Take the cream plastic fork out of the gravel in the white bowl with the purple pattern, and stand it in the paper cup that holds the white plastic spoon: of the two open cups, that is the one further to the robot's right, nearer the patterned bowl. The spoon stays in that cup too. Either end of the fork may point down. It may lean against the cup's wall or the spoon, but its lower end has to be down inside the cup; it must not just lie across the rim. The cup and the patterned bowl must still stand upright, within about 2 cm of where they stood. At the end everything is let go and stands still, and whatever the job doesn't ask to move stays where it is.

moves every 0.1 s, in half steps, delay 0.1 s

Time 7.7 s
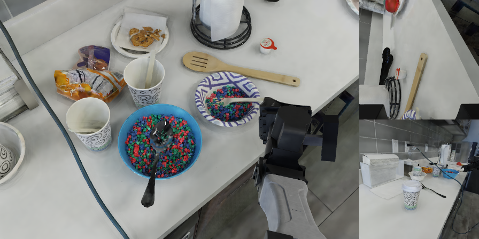C561 R554680361530540586516587454028

R506500530
R506500530
R507500528
R505500521
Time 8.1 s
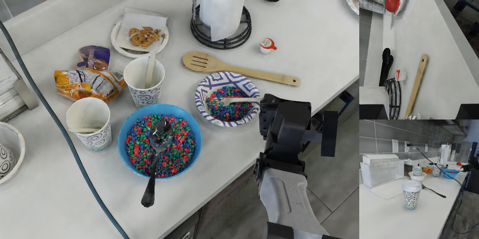C561 R555680364530540587516587454028

R505500517
R503500514
R503498514
R503498514
R503498514
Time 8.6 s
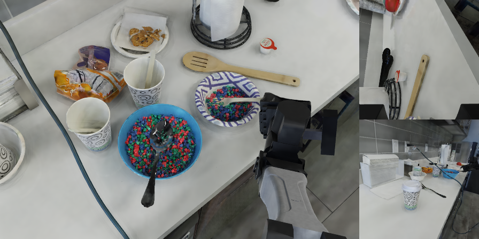C561 R555681364530540587516587454028

R503498510
R500500504
hold
hold
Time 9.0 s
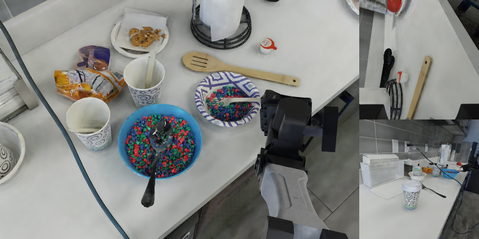C561 R555680366530539587517588455028

hold
hold
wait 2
R500500500499500502471
R500500500499500502471
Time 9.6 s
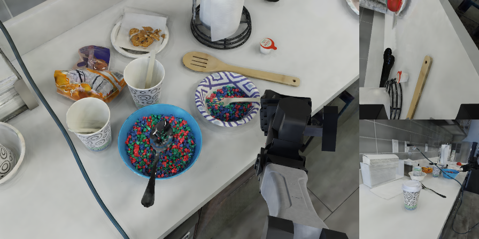C561 R555680366530539587518588455014

R500502500497500501485
R501504498
R501506498
R500508496
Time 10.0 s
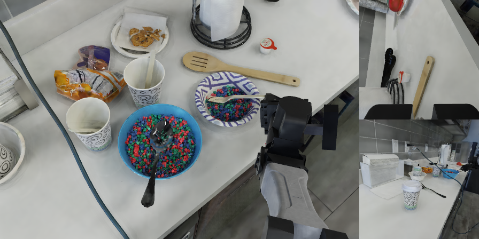C561 R555679366530538587518588455001

R500488496500500500499
R501468498505500498499
R497430501514498492499
R492392504519498488499
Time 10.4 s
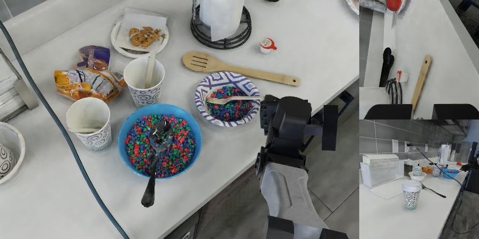C561 R555680366530540587518587454001

R482348508524494475499
R484354509524496477499
R479334511526496469499
R462346511521494461499
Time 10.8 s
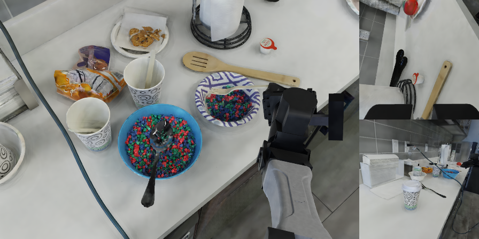C561 R555664368530529591526589463001

R448354513515494452499
R439364514511494447499
R438370511508496443499
R438384505505498440499
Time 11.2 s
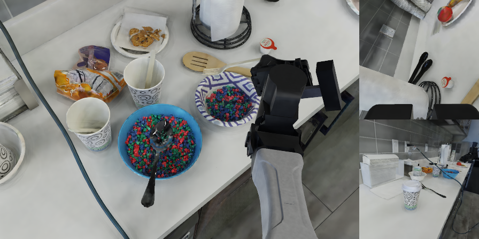C561 R545647373529516594548583471001

R438394501501500439499
R433404497499500440499
R430408493497500439499
R429420491496500441499
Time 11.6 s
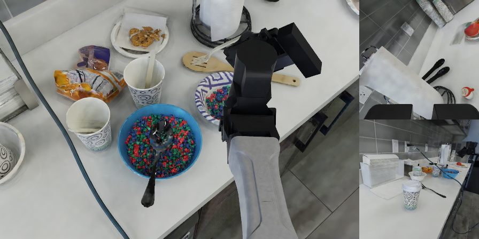C561 R533634376528507596571566474001

R429434489495502445499
R451456488493504455499
R450468486492504459499
R445476486491504456499
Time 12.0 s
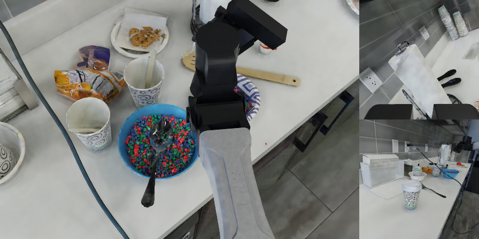C561 R520625375526501597585548477001

R447482489491504460499
R435482486491502460499
R428484482491500460499
R430486481491500460499
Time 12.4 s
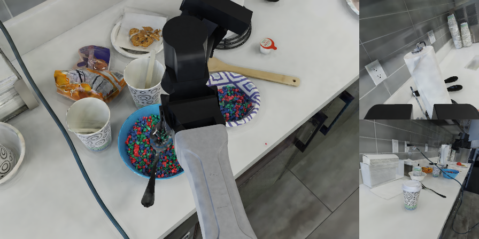C561 R510621374524499597593530477001

R436488478492500465499
R447490481494502470499
R460494481494502475499
R469496484495504479499
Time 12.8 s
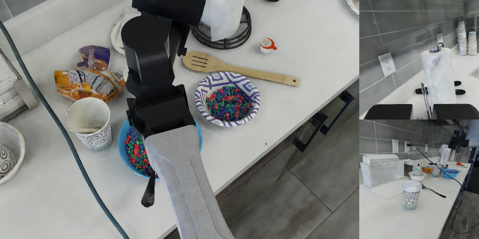C561 R499618371520498598597516480001

R475496487496504482499
R477494487497504486499
R479496488498502489499
R481496489498502489499
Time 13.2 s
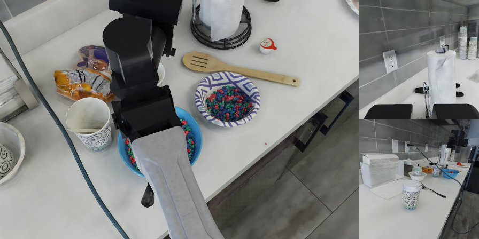C561 R495618370520498598598509480001

R483496489497502490499
R481496489499502491499
R481496489498502493499
R486498491
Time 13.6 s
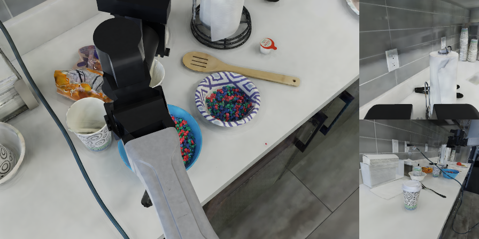C561 R493617369519498598598505481001

R491498495
R496498494
R498498495
R498500495
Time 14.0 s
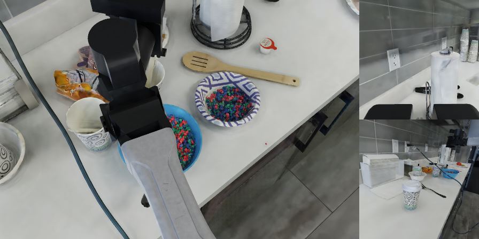C561 R492617369519498598598504481001

R496500494
R495498496
R495498496
hold
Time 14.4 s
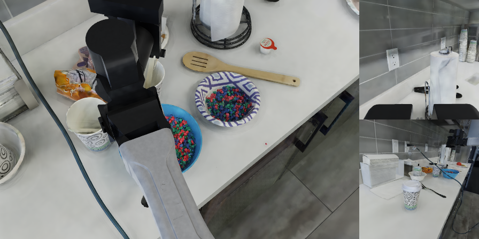C561 R492617368520498598598503480001

hold
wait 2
R496518505496498499499
R491536512492498497499
R487560519489498494499
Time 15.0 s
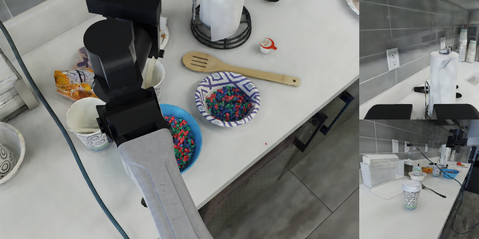C561 R492618368520498598598503480001

R483578522486498493499
R483590523484498492499
R483590522483498494499
R487590519483500494499
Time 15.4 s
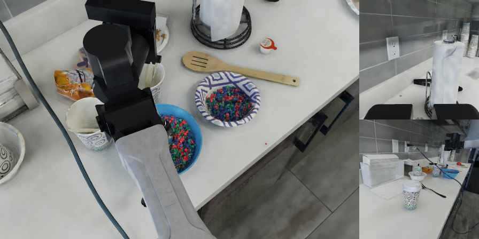C561 R490629372520505598598498480001

R490584515485500494499
R494562511489500496499
R495552507491500497499
R496544505492500497499
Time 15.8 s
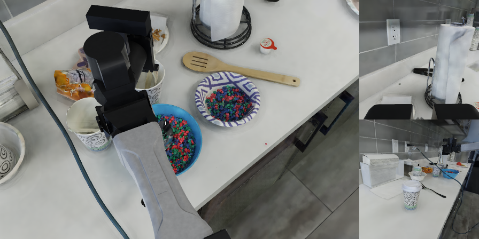C561 R489639375521510597598494480001

R496542505492500497499
R496544505492500497499
R496542505492498497499
R497538503494498498499
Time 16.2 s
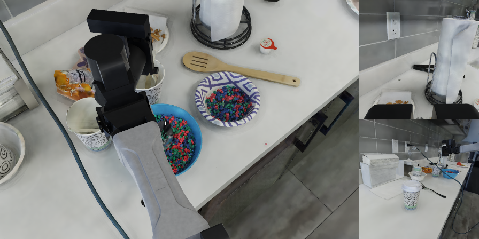C561 R488644375521513597598492480001

R497532501
R497534501494498498499
R497540503494498498499
R497542503492498497499
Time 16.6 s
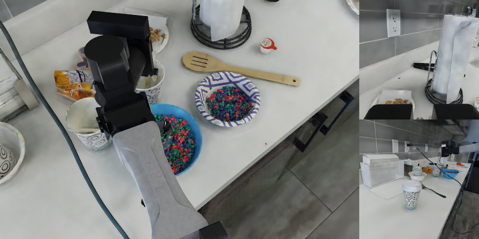C561 R488645376521513597598492480001

R497538503494498498499
R497530501
R498524499
R500522500
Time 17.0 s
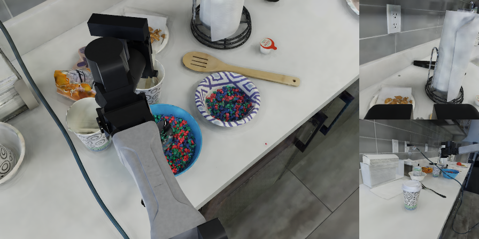C561 R488647376521514597598491480001

R498522499
R498518499
R499512502
hold
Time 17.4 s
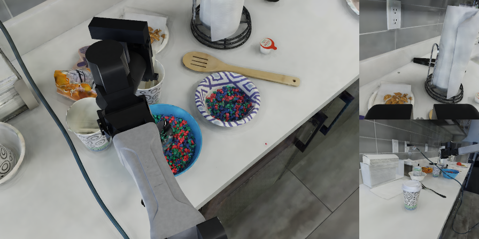C561 R488650376521516596598490480001

hold
hold
hold
hold
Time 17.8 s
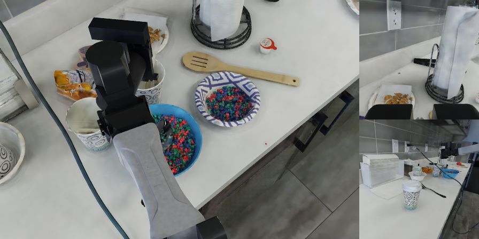C561 R488649376521515597598490481001

hold
hold
R500502500498500499529
R500502500498500499529
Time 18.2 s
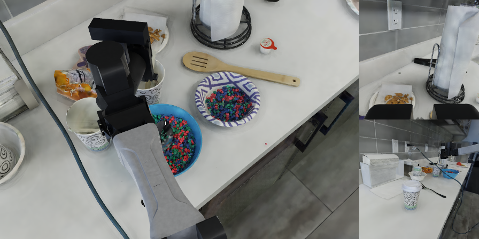C561 R488650376520515597598490481006

R501496498500500500534
R501486496502500501512
R503458491506502502510
R506428483511502506500
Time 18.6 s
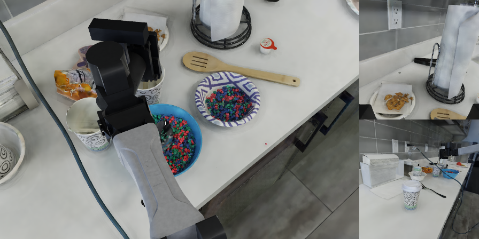C561 R488650376520515597598490481041

R512392474518502509500
R517354466524500511500
R517360466524500511500
R517366466522500510500
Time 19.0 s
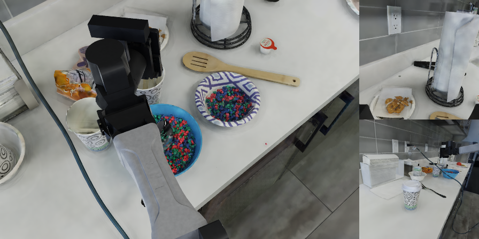C561 R489641374520511597598493480043

R514390469518502509500
R509424476512500507500
R509444482509502505500
R510448485507502505500
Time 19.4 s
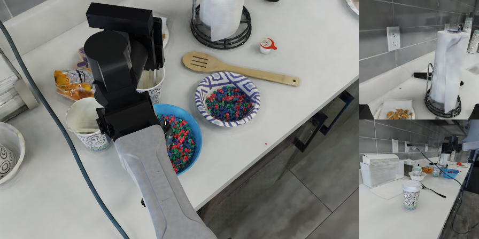C561 R489634373520507598598496480043

R508448484507502505500
R508448484507502505500
R508448484507502505500
R510448485509502505500
R507454488509500505500
R503468492506500502500
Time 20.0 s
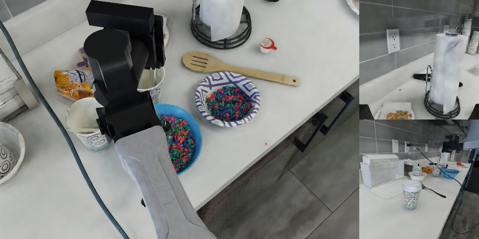C561 R490629371520505598598498480043

R500490500
R499506504
R500516504
R499516504
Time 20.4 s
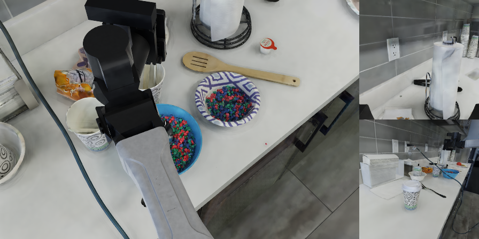C561 R490625370520503598598499480043

R499516504
R499516504
R499516504
R499516504
R499516504
R499514504
R499514504
R499514504
R497512503
R497508501
hold
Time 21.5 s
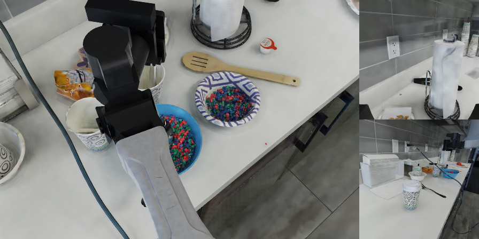C561 R490627371520504598598498480043

hold
hold
hold
hold
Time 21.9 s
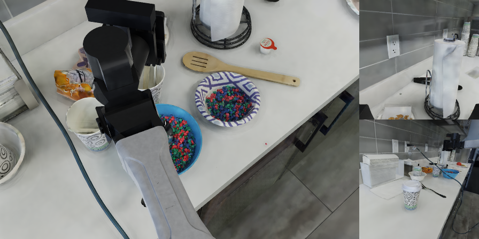C561 R490627371520504598598498480043

hold
hold
hold
hold
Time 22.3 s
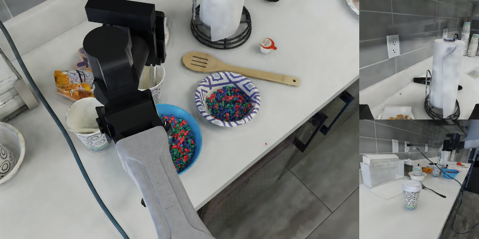C561 R490627371520504598598498480043

done
